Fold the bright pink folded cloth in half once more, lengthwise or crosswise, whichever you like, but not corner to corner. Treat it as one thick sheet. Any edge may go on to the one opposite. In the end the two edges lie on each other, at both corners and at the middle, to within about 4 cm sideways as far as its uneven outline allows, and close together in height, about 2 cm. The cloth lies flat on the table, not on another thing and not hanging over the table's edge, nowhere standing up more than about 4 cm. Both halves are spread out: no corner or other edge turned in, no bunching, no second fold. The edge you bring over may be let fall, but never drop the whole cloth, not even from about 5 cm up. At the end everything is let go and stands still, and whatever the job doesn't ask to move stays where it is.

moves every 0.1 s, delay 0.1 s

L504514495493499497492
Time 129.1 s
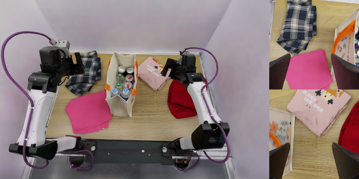C562 R551683377481565574594534495085 L423653365502555584600492503085

L508529491486499493492
L507529491486499493493
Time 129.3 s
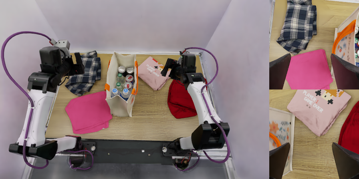C562 R551683377481565574594534495085 L423654365502556583600492503081

L509537489482498491490
L512541486480499489491
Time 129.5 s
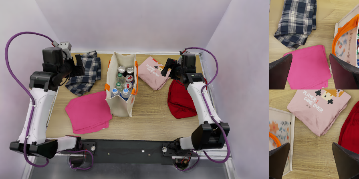C562 R551683377481565574594534495085 L424658364503562578599490505076

L511532488483499490494
L512537486481498489491
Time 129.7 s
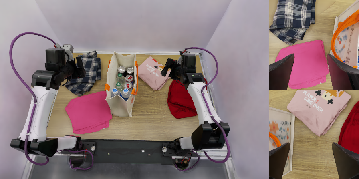C562 R551683377481565574594534495085 L425664362505569572599487506069

L512539485480498488491
L510532487484498490493
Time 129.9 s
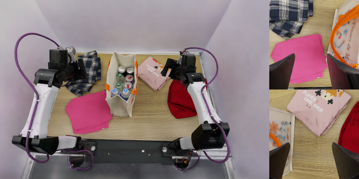C562 R551683377481565574594534495085 L427668361507574566598484507064

L510536486481497489491
L511537485480497488491
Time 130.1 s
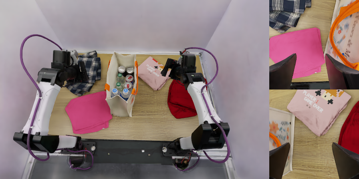C562 R551683377481565574594534495085 L428674359510580559598481509059

L508530488483497490493
L509535485481497489490
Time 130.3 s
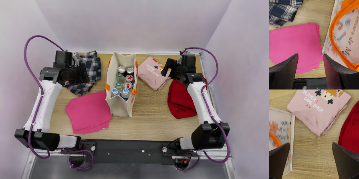C562 R551683377481565574594534495085 L430679357513584553597478512052

L511536484480497488491
L509529486483497490494
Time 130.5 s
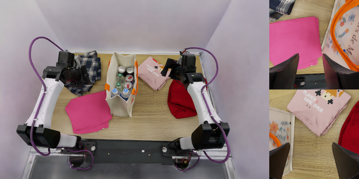C562 R551683377481565574594534495085 L431683356515588546596475515046

L511534485481497489491
L512535484479497488492
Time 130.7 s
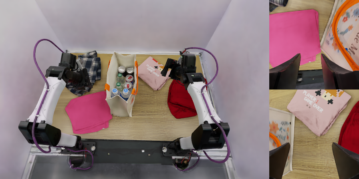C562 R551683377481565574594534495085 L432689354518591538595473518042

L510529485483497490493
L510532484480497489490
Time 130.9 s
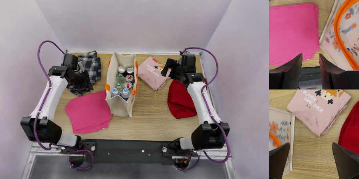C562 R551683377481565574594534495085 L433694352522593530594472521035

L512534483479497488491
L510526485483497489494
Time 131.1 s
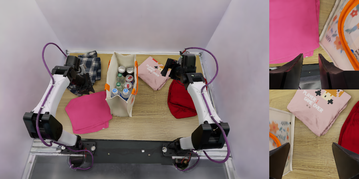C562 R551683377481565574594534495085 L434698351524594523593470524030

L512532484481497489491
L514532485482497489491
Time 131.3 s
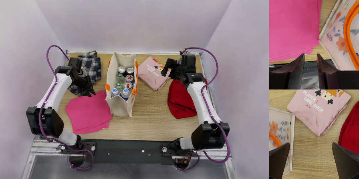C562 R551683377481565574594534495085 L436704349528595514591469527025

L514529487484497489493
L518534492488497491500
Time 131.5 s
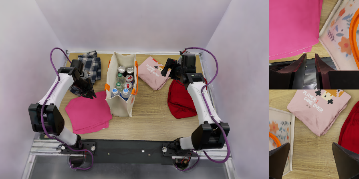C562 R551683377481565574594534495085 L437708346531595506590469530018

L522533497493497493500
L524533501497497495500
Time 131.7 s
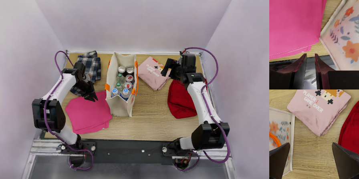C562 R551683377481565574594534495085 L438714345533594500589469534018

L521525503499498496500
L519521505500498496500
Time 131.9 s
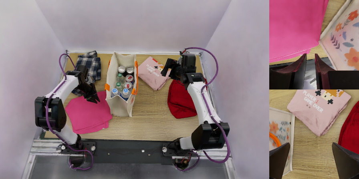C562 R551683377481565574594534495085 L441719344534594498588469534018

L516517506500498497500
L515517504500498497500
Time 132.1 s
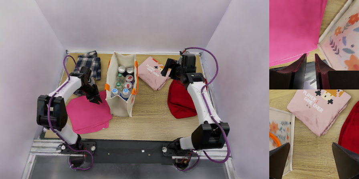C562 R551683377481565574594534495085 L444722345535594499588468534018

L514517502499498497500
L513514500498499497500
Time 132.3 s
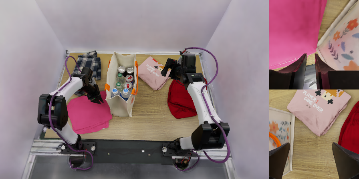C562 R551683377481565574594534495085 L445725345535594500588468534018

L510511501499498497500
L509509500498498497500
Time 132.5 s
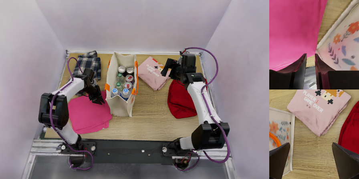C562 R551683377481565574594534495085 L446727346535594500588467534018

L509509499498499497500
L510509498498499498500
